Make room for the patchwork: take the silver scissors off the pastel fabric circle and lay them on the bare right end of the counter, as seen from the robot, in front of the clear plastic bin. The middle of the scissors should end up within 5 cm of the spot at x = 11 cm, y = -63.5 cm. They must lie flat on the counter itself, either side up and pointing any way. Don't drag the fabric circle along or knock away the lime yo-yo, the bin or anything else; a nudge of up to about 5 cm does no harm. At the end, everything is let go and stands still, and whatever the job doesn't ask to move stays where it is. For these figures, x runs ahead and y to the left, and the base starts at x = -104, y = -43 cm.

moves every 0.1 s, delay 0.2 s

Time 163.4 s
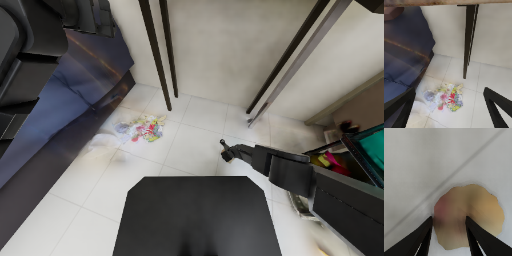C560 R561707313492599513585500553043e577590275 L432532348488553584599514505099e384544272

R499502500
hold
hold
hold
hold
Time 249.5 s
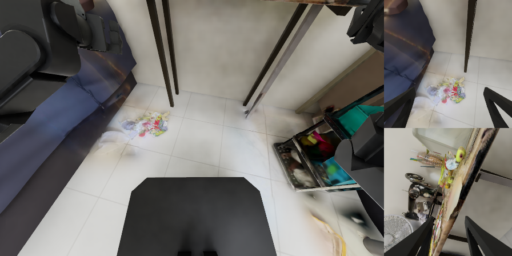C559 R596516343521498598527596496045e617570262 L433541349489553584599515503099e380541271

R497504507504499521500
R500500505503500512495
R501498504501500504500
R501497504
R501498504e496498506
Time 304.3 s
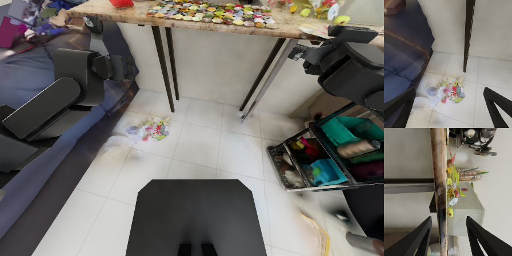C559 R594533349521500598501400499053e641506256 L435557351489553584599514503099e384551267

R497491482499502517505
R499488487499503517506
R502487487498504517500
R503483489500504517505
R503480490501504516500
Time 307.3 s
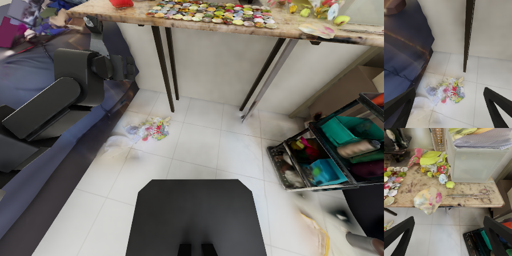C559 R615498336517552583598500480099e645500237 L435557351489553584599514503099e384551267

hold
hold
hold
hold
hold
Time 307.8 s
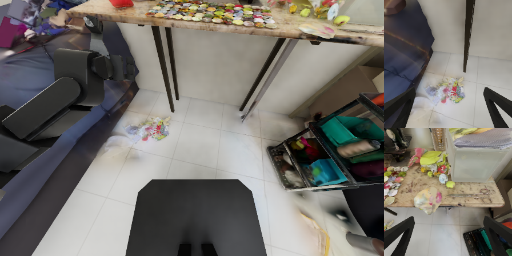C559 R615498336517553583598500480099e645500237 L435557351489553584599514503099e384551267

hold
hold
hold
hold
hold
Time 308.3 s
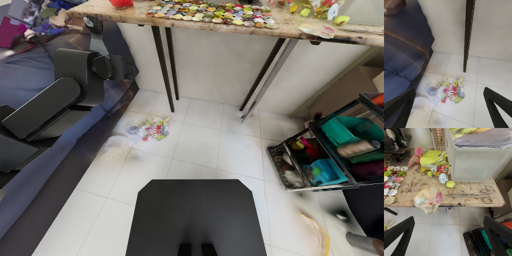C559 R615498336517553583598500480099e645500237 L435557351489553584599514503099e384551267

done
